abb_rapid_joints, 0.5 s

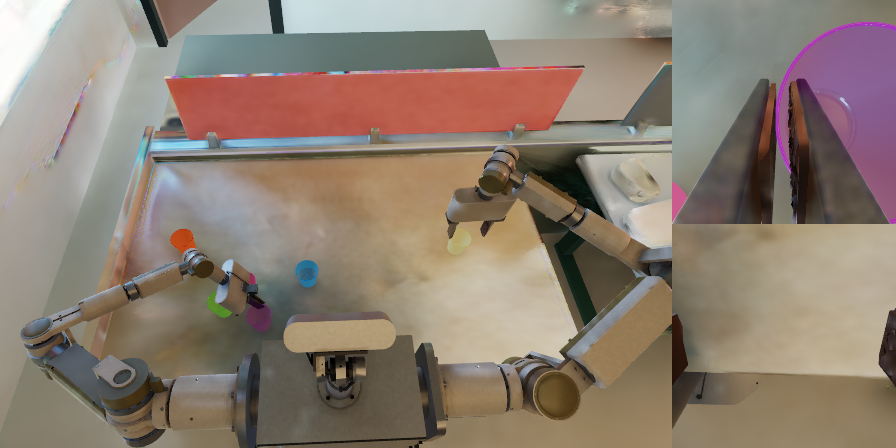R joints 24 38 -106 -71 -104 -126, 423 -371 402, 0 -1 -100, 3 -100 1, 84. L joints 24 34 -109 -99 58 46, 366 238 84, -14 -50 -86, -99 4 14, 4. Camera -141 16 1335, 54 -3 -84, -4 -100 1
T_ROB_R: MoveAbsJ [23.9,37.8,-106.4,-70.6,-104.1,-125.7], vmax, fine, tool0;
T_ROB_R: g_MoveTo 84.0;
T_ROB_L: MoveAbsJ [23.7,33.9,-108.9,-98.6,58.1,46.0], vmax, fine, tool0;
T_ROB_L: g_MoveTo 4.5;

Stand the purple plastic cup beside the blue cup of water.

T_ROB_L: MoveAbsJ [20.7,35.2,-107.7,-99.8,58.5,42.0], vmax, fine, tool0;
T_ROB_L: g_MoveTo 0.0;
